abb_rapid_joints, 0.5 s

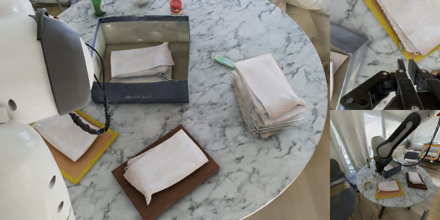R joints -1 25 24 -112 -20 134 14, 575 221 124, 3 -6 -100, -34 94 -7, 14. Camera -10 -192 869, 55 10 -83, 5 -99 -9
MoveAbsJ [-0.5,24.6,24.1,-112.0,-19.7,133.9,14.5], vmax, fine, tool0;
g_MoveTo 13.7;

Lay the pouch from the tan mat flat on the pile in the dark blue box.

MoveAbsJ [0.1,29.6,23.4,-109.2,-22.4,135.6,12.5], vmax, fine, tool0;
g_MoveTo 14.6;
